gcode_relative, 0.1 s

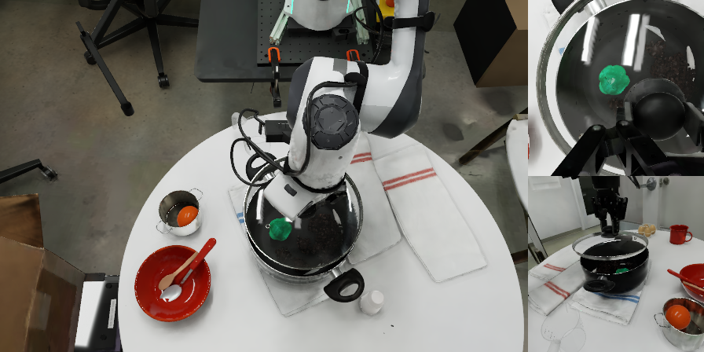R 577 -77 193, -11 0 -99, 0 100 0, 46. Camera 894 -162 947, -45 1 -89, 2 100 0

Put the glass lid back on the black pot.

G91 G1 X0.0 Y0.0 Z0.0 A0.0 B0.0 C0.0 S5.8
